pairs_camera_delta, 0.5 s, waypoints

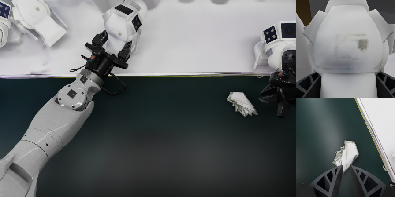R 345 -3 788, -36 16 92, 34 -89 29, 13. L -84 -205 848, 49 -83 27, 87 47 -15, 65. Camera 836, 0 -31 -95

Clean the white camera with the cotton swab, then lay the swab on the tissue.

R: position x=+0 y=+0 z=+0 rotation rx=-0.4 ry=+0.2 rz=+0.3 grip=+1 | L: position x=-1 y=+14 z=+17 rotation rx=-0.3 ry=-0.1 rz=+0.0 grip=-41
